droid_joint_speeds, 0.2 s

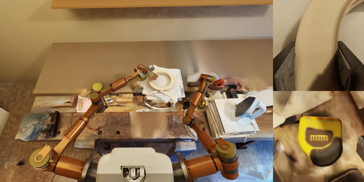R joints 144 -93 -40 -70 -51 110 80, 548 -567 100, -16 -30 -94, -88 47 0, 70. L joints 1 107 -23 -29 -66 51 -14, 717 -139 251, 45 -45 -77, -71 -70 -1, 29. Camera -88 -22 1299, 52 2 -85, 0 -100 -2

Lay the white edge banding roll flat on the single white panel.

[0.00, 0.00, 0.00, 0.00, 0.00, 0.00, 0.00, 0.17, 0.07, 0.04, 0.02, 0.05, 0.02, -0.09, 0.04, 1.00]
